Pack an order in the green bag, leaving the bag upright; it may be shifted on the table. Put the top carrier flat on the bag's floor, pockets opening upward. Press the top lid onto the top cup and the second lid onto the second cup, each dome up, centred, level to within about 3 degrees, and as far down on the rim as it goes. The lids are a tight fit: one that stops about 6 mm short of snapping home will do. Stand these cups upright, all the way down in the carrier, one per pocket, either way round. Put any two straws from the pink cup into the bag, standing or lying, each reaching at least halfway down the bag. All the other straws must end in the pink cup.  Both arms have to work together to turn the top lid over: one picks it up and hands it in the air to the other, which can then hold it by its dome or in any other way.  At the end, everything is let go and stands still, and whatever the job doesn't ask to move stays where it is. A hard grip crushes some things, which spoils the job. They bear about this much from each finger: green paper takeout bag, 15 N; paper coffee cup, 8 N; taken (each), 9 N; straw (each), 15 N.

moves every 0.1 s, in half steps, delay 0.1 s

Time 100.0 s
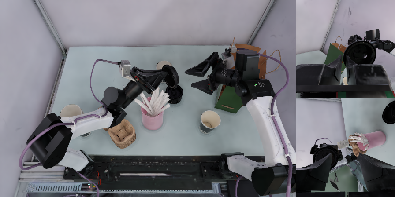C560 R534651366428540556538591483072 L511643368573455551532457416011

R451428490466494546511
R453428489464492546511
R467442489475494534509
R481458492486494522500
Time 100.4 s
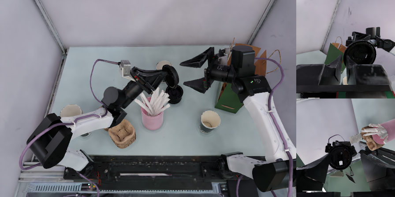C560 R527644365420534549519593468082 L511643368573455551532457416011

R491472492495496513500
R495478493500496508500
R497480493503496505500
R497484493504494503500
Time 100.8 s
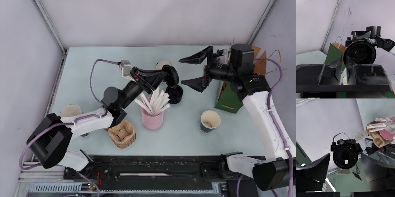C560 R526641365418531548513592462083 L511643368573455551532457416011

R497486493504496503500
R499490496
hold
hold
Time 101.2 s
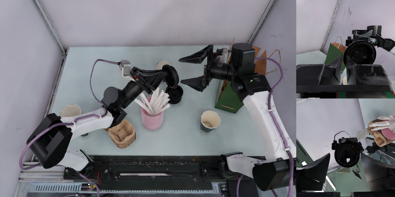C560 R526639364416529547512592464083 L511643368573455551532457416011

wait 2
R494502499500498500500
R489506496500496500500
R485508495500494500500
R483510495498492500500
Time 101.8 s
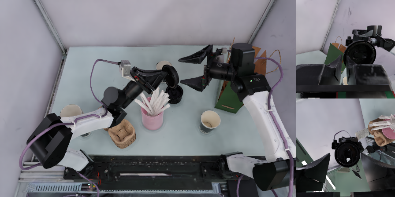C560 R525639364416529546512593465083 L511643368573455551532457416011

R483514495498492500500
R482516497496492499500
R486516497
R492514500
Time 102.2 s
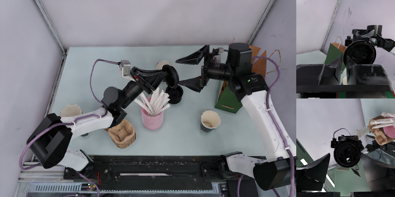C560 R522639363414528543513593465083 L511643368573455551532457416011

R496514501
R498514502
R498514502
R498514502
R498514502
R498514502
R498512500
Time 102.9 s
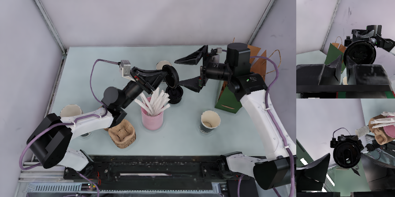C560 R522640363414528542514593465083 L511643368573455551532457416011

R500508500
hold
hold
hold
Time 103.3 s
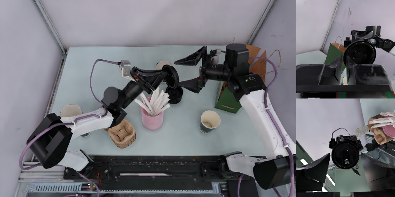C560 R522641363414529541514592464083 L511643368573455551532457416011

R496500497
R493500496
R487500493
R485500493
R490498498
R498496502502506500500
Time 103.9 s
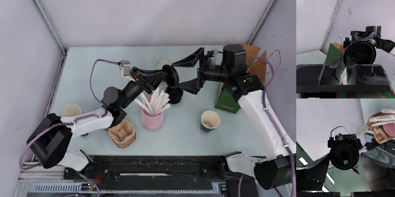C560 R519641361412529539515592465083 L511643368573455551532457416011

R502496502500508500500
R504496503500508500495
R504496503500508500495
R504496501500506500494
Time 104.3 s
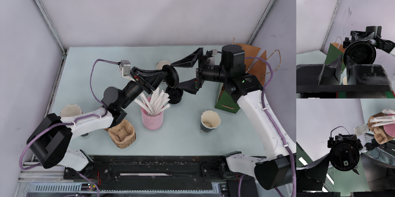C560 R519641362413529539515593465081 L511643368573455551532457416011

R504498501498506500494
R504498499498504500495
R502500500498502500495
hold
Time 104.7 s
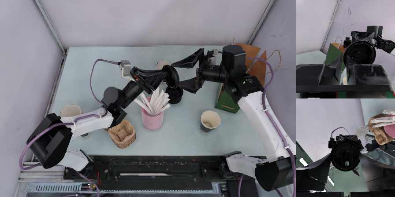C560 R519641362413528541514593465075 L511643368573455551531457415010

hold
R502500498498500500507
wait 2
R496500497
R491500494
R489500494
R489500494
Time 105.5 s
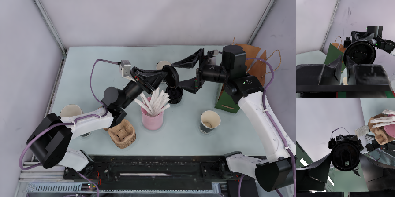C560 R519641362414529542514593465075 L511643368573454551531457415010

R491502496
R491502496
R491502496
R491502496
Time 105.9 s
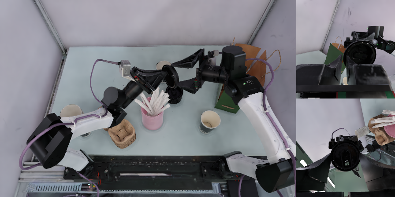C560 R519641362415529543514592464075 L511643368573454551532457416010

R493502496
R493502495
R495502495
R495502497
R495502497
R496502497
R496502497
R496502497
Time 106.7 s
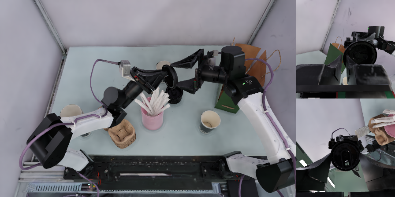C560 R518641361414529543514593465075 L511643368573454551532457416011

R496502497
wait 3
R498502498500498502514
R498502498500498502509
R500502498500498502507
R505496503
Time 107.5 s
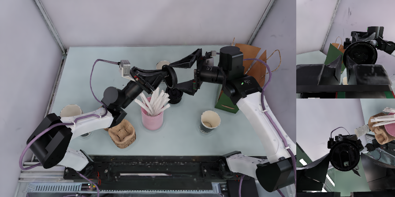C560 R517641361414529541514592464083 L511643368573454551532457416011

R505496503
R505496503
R517496507
R526496511
R528496514
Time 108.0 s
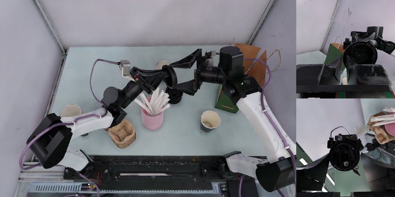C560 R517641360413529540514592464083 L511643368573454550531457415011

R531496516
R533500521503508496500
R532500523503510495500
R532498523503510495500
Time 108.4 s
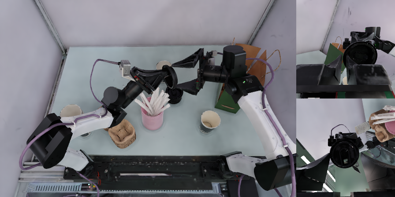C560 R520641361411527537513592464083 L511643368573454550531457415011

R519496516503510495500
R510492512503510495500
R504488509505510495500
R506488511505512495500
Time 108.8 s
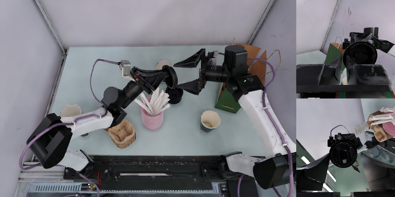C560 R521642361411528537514592463083 L511643368573454550531457415011

R506488511505512495500
R509488514505512495500
R511488516505514495500
R511488516505514495500
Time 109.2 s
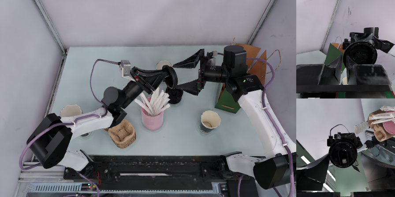C560 R520642361411528536514592463083 L511643368573454550531457415011

R511488516505514495500
R511488514505512497500
R510488512505510497500
R507494507504508499500
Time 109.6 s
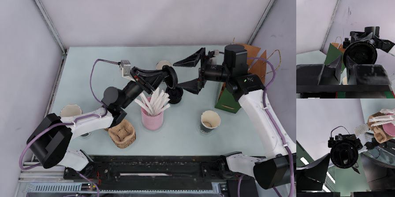C560 R521642362412529539514592464083 L511643368573454550531457415011

R505496503
R504498501
R502498498
hold
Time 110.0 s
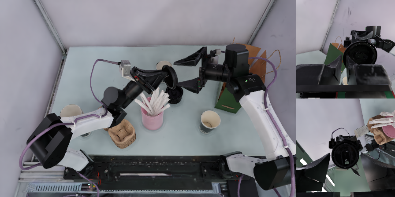C560 R521641362414529542514593465083 L511643368573454550531457415011

hold
hold
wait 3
R496504499
R491502496
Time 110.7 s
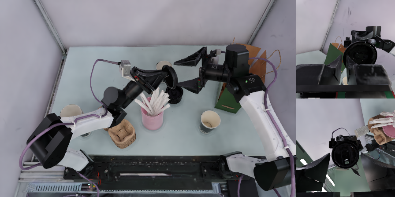C560 R521641362414529542514593465083 L511643368573454550531457415011

R487500493
R483498493
R485498493
R489500496
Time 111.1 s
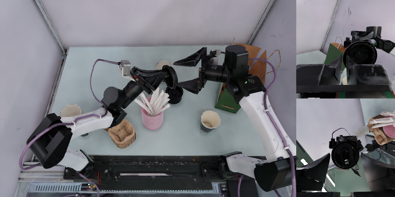C560 R521641362414528542513593465083 L511643368573454550531457415011

R492502498498498500495
R494504499498498500495
R495504497498498498494
R495504497500498498494
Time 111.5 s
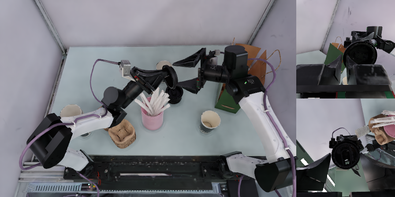C560 R520641362414528542513593465078 L511643368573454550531457415011

R494504499500498498495
R494502499500498500495
hold
hold
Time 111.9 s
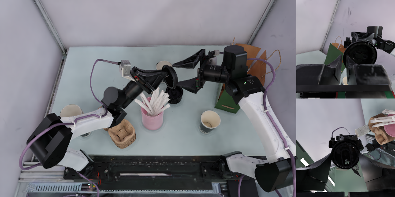C560 R520641362414528542513593465072 L511643368573454551531457416011

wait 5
R494502499
R489502496
R483502493
R489500496
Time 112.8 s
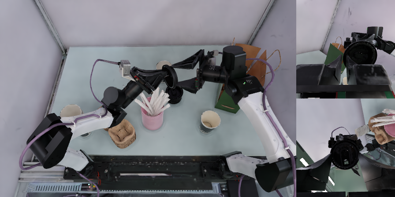C560 R519641361413528541514593465071 L511643368573454551532457416011

R494498499
R496498497
R497498495498500500495
R499498496498500500495
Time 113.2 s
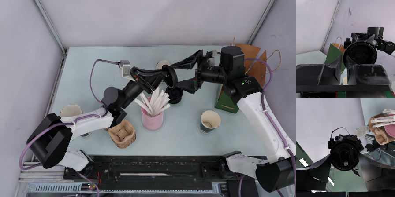C560 R518641361414529542514593465071 L510643368573454551532456416011

R499498496498500500495
R499498496498500500507
R499498496
R499498496
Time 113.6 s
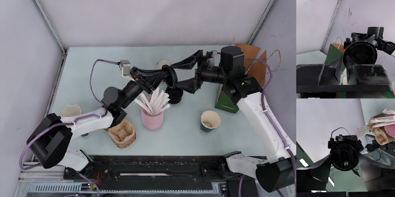C560 R518641361414529542514593465070 L510643368573454551532456416011

R499498496
R499498496
R499498496
R499498496
R499498496
R499498496
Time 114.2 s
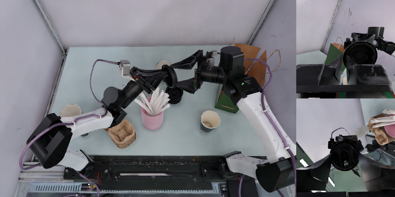C560 R518641361414529542514592465070 L510643369573454551532456416011

R499498496
R499498496
R501498496
R499498496
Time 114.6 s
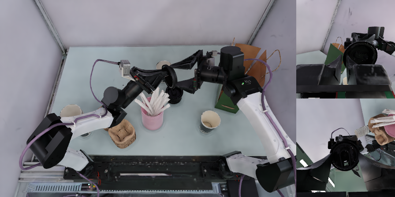C560 R518641361414529542514592464070 L510643369573454551532456416011

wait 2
L500500500500500502514
L500500500500500502511
L500500500500500500509
R505496505
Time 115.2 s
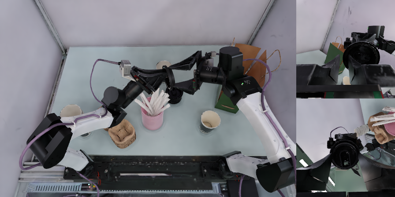C560 R517642360414530541515592463071 L511644368574455550531457415022

R507496507 L497496504
R507496505 L497496504
R505496505 L486496497
R505496505 L477496493
R503496505 L471496492
R503496507 L467500489
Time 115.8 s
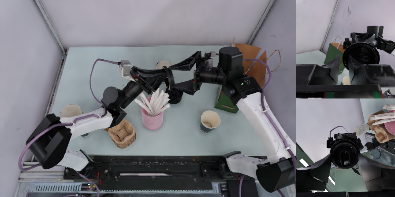C560 R516641359413530539515592463070 L510642367574454550531457415022

R504498509 L471510492
R506498511504506499500 L472516497
R506500511504506499500 L472516498
R504500509504506499500 L472514498
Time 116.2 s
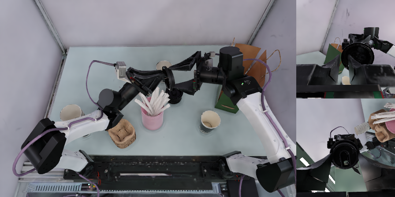C560 R517641359412529539514592463070 L507641365573453549531458414022

R501500506 L477514502
L483516505494498501500
L489518506493498503500
R498504498 L490522508491498502500
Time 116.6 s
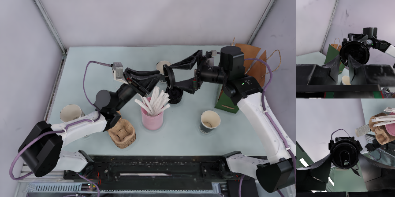C560 R517641361414528542514593465070 L505640364573452548531459414022

R498504498 L490520508493498503500
R498504498 L488518508494498501500
R498506498 L491516506
R498506498 L493508505
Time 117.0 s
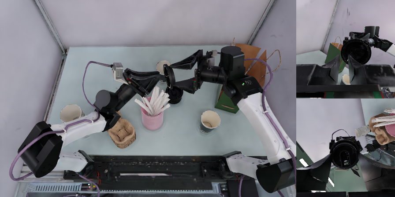C560 R517640361414528542514593465070 L505642365574454550532458415022

R498506498
R500504500 L498496500
hold
hold
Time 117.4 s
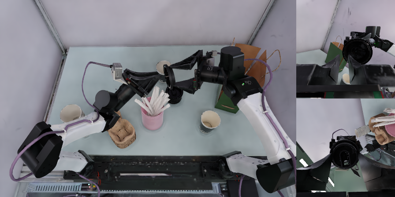C560 R517641361414529542514593465070 L504643365574455551532457416022

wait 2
R511516498508500489500 L505514474496508507500
R523528498516502481500 L510530449495518513500
R523530496518502479500 L511532445495520515500
R531536496520504473500 L527540436494524519500
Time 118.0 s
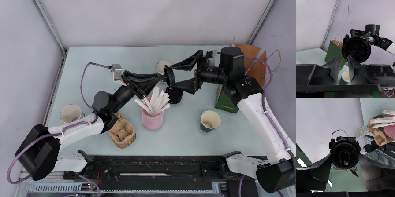C560 R518642360414529543516594469070 L503644362576457549531457415022

R533540498520504469500 L544550431491528523500
R535544499521506467500 L553562427491532527500
R537548497521504465500 L550568422490532529509
R540550496521504463500 L544566421492532529509
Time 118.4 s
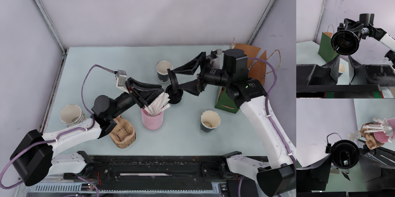C560 R522645360419534547526594478070 L508649352585465540523455414023

R542548496521502463500 L541564418495532527507
R544552494520500463500 L537562416497532528500
R544554492518500461500 L533566415498532528500
R543554490516498460500 L529566416501532527500
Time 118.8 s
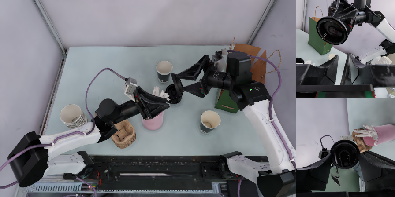C560 R527650359424539552539591488070 L513657341593476528514454413031

R543554488516498460500 L531570416503530527510
R544554486514496462500 L534570421507530526510
R547556487514496462500 L538574420507530526508
R537544489508498469500 L530558443508522520500
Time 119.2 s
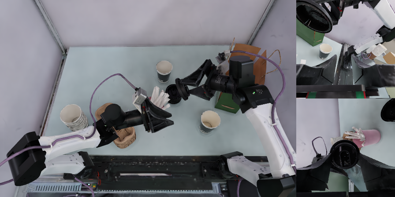C560 R532655358430545555553585497070 L517665329598487514506454411040

R537546489508496469500 L539570457512518521500
R537548487509496467500 L547578467517514520500
R542554486511494463500 L560586465520514520500
R535544487508496471500 L549562471518512514500
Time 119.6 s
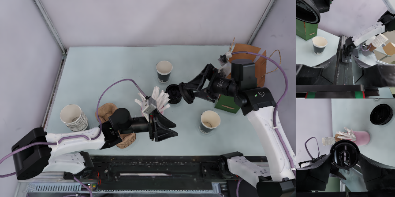C560 R536660357435550557563578502070 L522675322600497504502457410041

R535544487508494469500 L553542490526504503512
R539546487506494469500 L562526508531500496512
R544554484507494465500 L578532516536498495509
R538548485504496470500 L569518514532498494500
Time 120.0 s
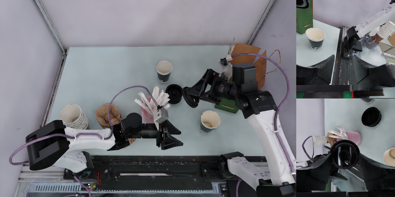C560 R541664355440555559572569508070 L528687319600507499501463407052

R538548483506494469500 L566512519535494489500
R540548483507492467500 L565512523538492485500
R544556482507492463500 L574526529540490485500
R538548485504494470500 L561522522533490488500
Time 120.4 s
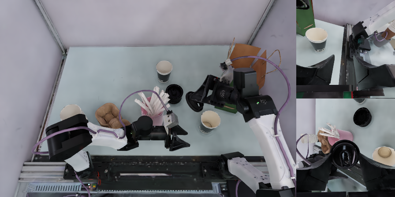C560 R545670354446559560579559513070 L536696321600509501503474404052

R538548483502492468500 L556520527533488486513
R542550484502492468500 L557514532534486482513
R547556481503490464500 L566524537536484483509
R538550481502492470500 L553522529529486485500
